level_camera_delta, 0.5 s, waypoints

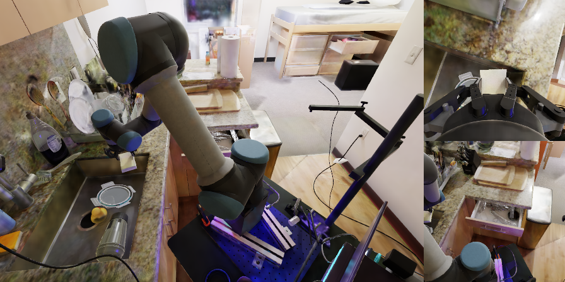R -425 676 693, -6 96 28, 92 -6 39, 55. Camera 882, 0 64 77, 100 0 0

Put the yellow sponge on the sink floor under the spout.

R412544389496446499460
